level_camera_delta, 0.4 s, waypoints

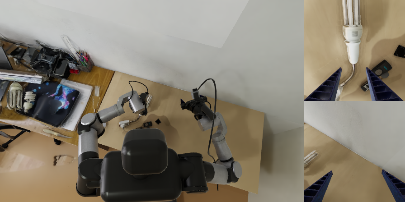R 242 1101 440, -27 58 77, 94 0 33, 103. L -83 1226 375, 6 99 12, 88 0 -48, 53. Camera 1299, 0 94 35, 100 0 0

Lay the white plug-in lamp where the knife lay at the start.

L499464498501500499504
